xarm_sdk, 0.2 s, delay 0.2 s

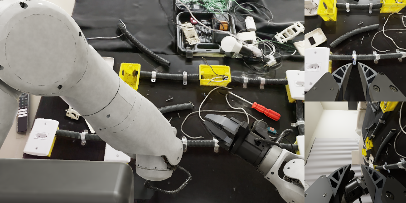R 341 -207 184, 60 79 -8, -6 -5 -100, 29. L 324 -80 70, 42 -1 -91, -4 -100 0, 25. Camera 29 -79 819, 50 3 -86, 5 -100 0
right.set_servo_cartesian([340.9, -206.8, 184.4, -94.5, 0.7, -37.3])
right.set_gripper_position(277)
left.set_servo_cartesian([324.0, -80.0, 69.8, -179.8, -24.8, -2.4])
left.set_gripper_position(240)

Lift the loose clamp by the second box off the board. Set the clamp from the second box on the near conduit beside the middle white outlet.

right.set_servo_cartesian([341.1, -206.7, 184.6, -94.4, 0.8, -37.4])
right.set_gripper_position(284)
left.set_servo_cartesian([315.5, -79.5, 95.3, -179.8, -25.1, -2.5])
left.set_gripper_position(245)
